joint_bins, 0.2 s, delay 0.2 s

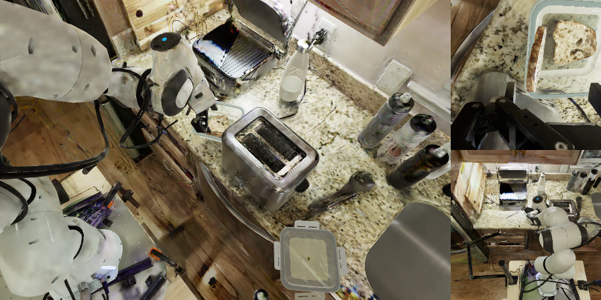R joints -13 -2 21 -145 -20 155 82, 506 56 145, 22 -12 -97, 83 54 12, 79. Camera 196 -345 872, 32 35 -88, 73 -68 0

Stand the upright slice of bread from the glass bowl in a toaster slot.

128 128 128 128 125 129 131 228
